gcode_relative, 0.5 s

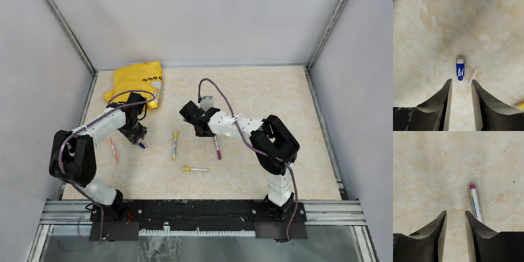R 321 -44 65, 59 -7 -81, -6 -100 5, 25. L 291 250 55, 22 25 -94, 76 -65 1, 24. Camera -186 -51 941, 50 5 -86, 1 -100 -5

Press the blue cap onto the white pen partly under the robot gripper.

T1 G91 G1 X14.4 Y-66.8 Z1.6 A-0.3 B1.4 C-0.8 S26.2
T2 G91 G1 X0.0 Y0.0 Z0.0 A0.0 B0.0 C0.0 S25.0
